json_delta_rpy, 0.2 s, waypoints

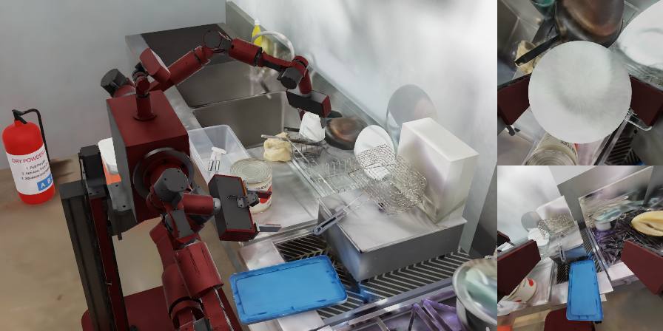R 184 -500 437, 93 -2 -37, -15 -94 -32, 92. L 643 115 271, 34 18 -92, 47 -88 0, 88. Camera -265 -1450 1291, 31 76 -56, 92 -38 0

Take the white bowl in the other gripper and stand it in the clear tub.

{"right": {"position": {"x": -0.2, "y": 0.2, "z": -0.4}, "rotation": {"roll": 0.1, "pitch": 0.1, "yaw": 0.0}}, "left": {"position": {"x": -7.5, "y": -1.4, "z": 12.3}, "rotation": {"roll": 0.0, "pitch": -0.2, "yaw": 0.1}, "grip": 0.51}}
